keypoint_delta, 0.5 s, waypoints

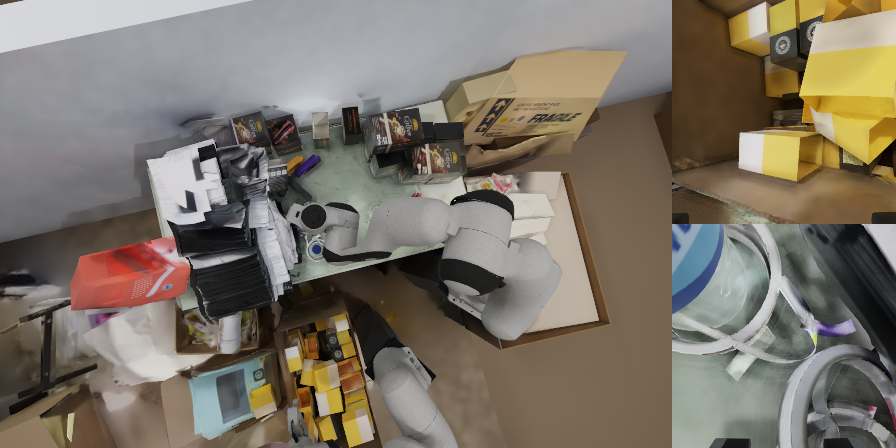R -73 1074 98, -6 100 1, -93 -6 37, 32. L -134 1151 -596, -14 82 56, 19 57 -80, 78. Camera 1137, 1 100 9, 100 -1 0

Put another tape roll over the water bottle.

R493507500484500509513501498 L500500500
